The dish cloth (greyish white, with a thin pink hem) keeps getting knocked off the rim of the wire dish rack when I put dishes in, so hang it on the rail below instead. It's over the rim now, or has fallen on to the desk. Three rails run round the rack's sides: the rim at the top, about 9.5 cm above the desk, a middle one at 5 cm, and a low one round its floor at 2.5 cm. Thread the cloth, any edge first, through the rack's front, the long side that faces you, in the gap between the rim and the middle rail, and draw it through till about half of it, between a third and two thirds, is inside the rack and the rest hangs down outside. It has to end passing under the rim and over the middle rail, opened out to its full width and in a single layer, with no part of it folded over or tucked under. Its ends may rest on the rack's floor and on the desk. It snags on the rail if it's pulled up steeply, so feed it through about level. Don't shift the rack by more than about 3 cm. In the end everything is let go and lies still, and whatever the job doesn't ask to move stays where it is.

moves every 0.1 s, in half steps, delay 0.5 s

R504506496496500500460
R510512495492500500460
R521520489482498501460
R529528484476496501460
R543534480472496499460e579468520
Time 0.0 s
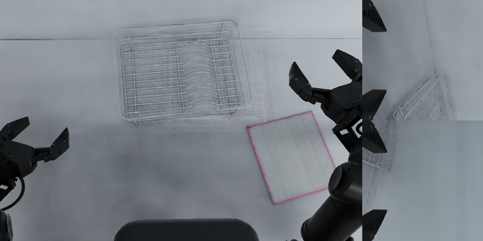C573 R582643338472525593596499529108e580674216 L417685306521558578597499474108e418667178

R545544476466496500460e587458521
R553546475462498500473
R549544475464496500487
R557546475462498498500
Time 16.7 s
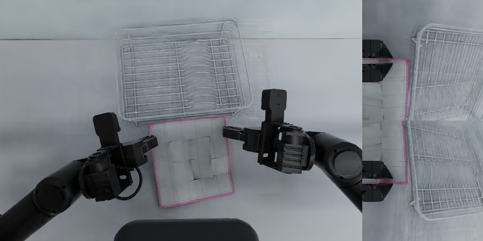C573 R540694302464585538593535510009e622644222 L484695295526585545593465511009e396663217

L498496504
L498498502
hold
hold
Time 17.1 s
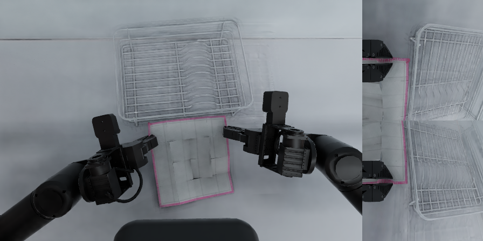C573 R540693302464585539593535510009e622643220 L484695295526585546593465511009e395662217

hold
R500502504 L500502506
R500504508 L497504510
R499506520 L497506520
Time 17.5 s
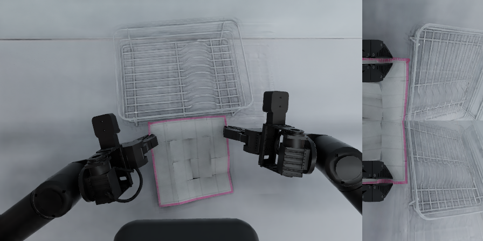C573 R540693302464585539593535510009e622643221 L485694295527585546593465511009e395662218

R496506530502502500492 L496506530502498502492
R496504534504504500492 L494504536506496502492
R496504532506502502492 L494504532506498502492e495492516
R497504526506502502492 L495506526506498500492e491490516
R497502512 L495504516
R497502510504502500492 L495506510502498502492
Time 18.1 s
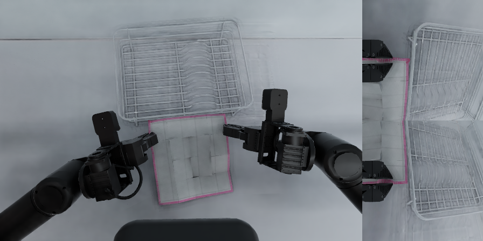C573 R540694305464585540593535510009e621644222 L484695299526584547593465511009e395662219

R499504514 L497504514504498502492
R499504514506502500492 L497504516506498502492
R499504516506504500492 L497506516506496500492
R500504508 L498506508
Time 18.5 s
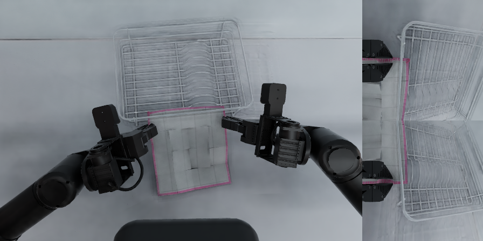C573 R539694310464583543593535510009e620647224 L484695303526582550593465511009e395662222

R500502508504502500492 L498508506502498502492
R499504510506502500492 L498506508504498502492e496496502
R500504506 L496506506e494494502
L496504502
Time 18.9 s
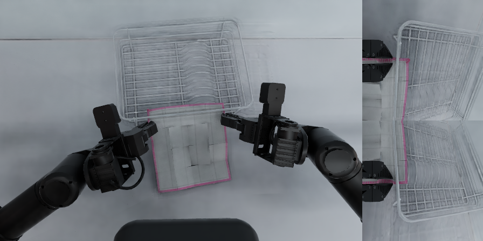C573 R539695313465581547593535510009e619648223 L484695307524580554593465510009e396662222

hold
hold
hold
hold
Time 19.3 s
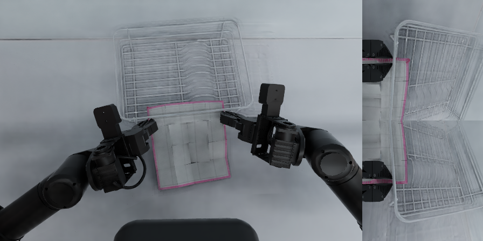C573 R539695314465579549593535511009e618649222 L483696307523580556593465511009e396662222

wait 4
R500500500500500500514 L500500502502500500514
R500500500500500500514 L500500502502500500514
R500500500498500500511 L500502498498500500511
R494500496498500502505 L504500496498502498505
R494500496 L504498498
R494500496
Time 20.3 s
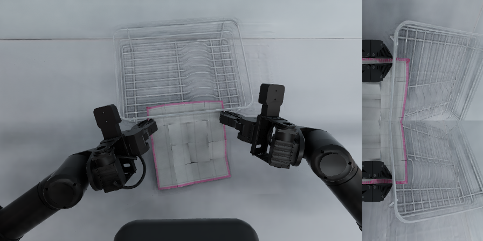C573 R539695314465579550593535510010e618649222 L483696308523579557593466511011e396662222

R496498498
hold
R502492492498498500500 L501492490498502500500
R507486484494496500500 L497486482494502500500
